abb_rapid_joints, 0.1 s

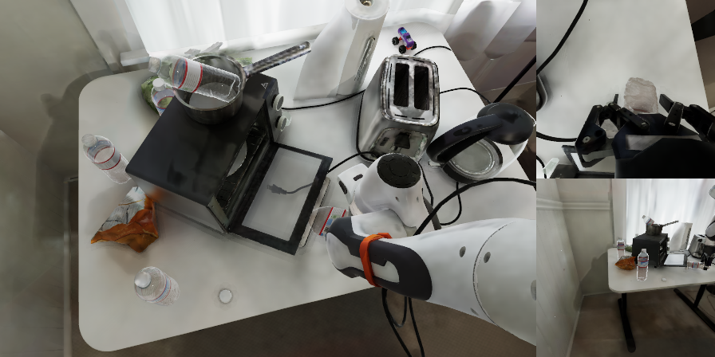R joints 15 18 -13 -137 5 156 -61, 498 4 21, 0 -1 -100, -86 52 -1, 88. Camera 322 268 856, 40 -10 -91, -26 -97 0
MoveAbsJ [14.6,18.1,-13.5,-137.5,5.2,155.8,-61.4], vmax, fine, tool0;
g_MoveTo 88.0;

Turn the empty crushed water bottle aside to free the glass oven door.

MoveAbsJ [14.3,18.1,-13.0,-137.5,5.1,155.8,-61.5], vmax, fine, tool0;
g_MoveTo 48.0;
